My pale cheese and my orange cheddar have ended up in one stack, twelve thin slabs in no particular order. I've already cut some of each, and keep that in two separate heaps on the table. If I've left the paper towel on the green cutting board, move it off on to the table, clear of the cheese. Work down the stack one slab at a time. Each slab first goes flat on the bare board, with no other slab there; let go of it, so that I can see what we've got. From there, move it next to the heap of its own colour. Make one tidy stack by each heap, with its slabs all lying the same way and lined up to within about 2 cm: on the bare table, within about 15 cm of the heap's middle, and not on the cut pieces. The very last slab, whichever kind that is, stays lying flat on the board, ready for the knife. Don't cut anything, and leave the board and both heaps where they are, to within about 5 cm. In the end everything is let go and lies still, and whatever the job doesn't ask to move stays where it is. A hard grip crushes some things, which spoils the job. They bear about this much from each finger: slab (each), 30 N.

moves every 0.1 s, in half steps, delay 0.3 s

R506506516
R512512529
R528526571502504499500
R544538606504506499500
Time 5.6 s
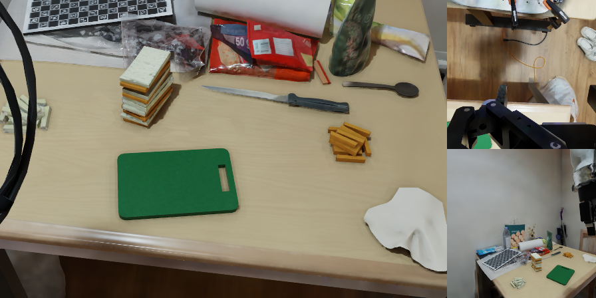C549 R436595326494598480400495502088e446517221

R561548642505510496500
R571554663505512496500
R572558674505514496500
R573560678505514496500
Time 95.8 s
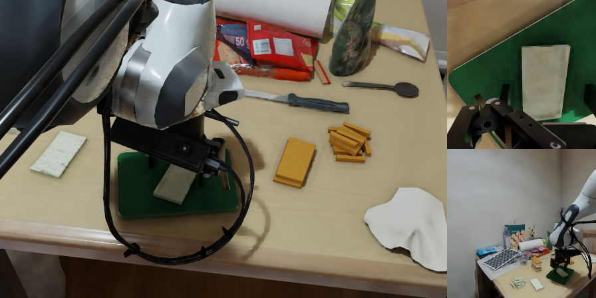C549 R493683394500600501407499536082e463541309

R500452487
R501472486
R503488485
R504500486
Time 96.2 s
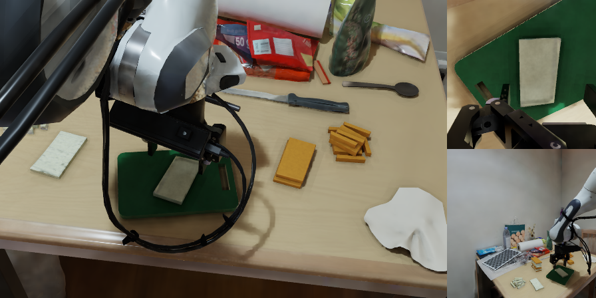C549 R492675395499600502407498536082e462538306

R504504486
R504504489
R505502491
R505500493
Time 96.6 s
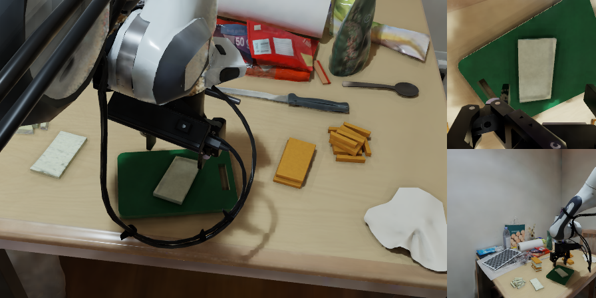C549 R492673394499600502407498536082e462536304

R505500496
hold
hold
hold
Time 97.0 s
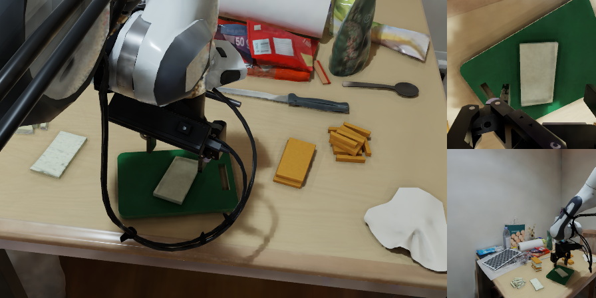C549 R492673393498600500407498536082e462536304

hold
hold
hold
hold
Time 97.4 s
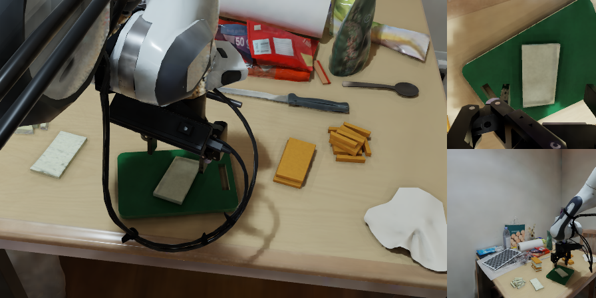C549 R492673392499600500407499536082e462536304

hold
hold
hold
hold
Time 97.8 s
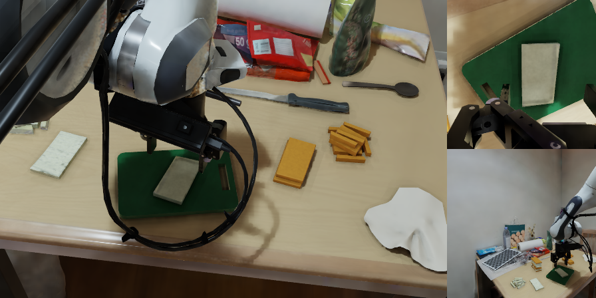C549 R492673393499600500406499535082e461536304

R502516499
R503530497499500498500
R505550496
R507568496502498499500
R506568501
R508562506
R506544510
R506528513
R504516515
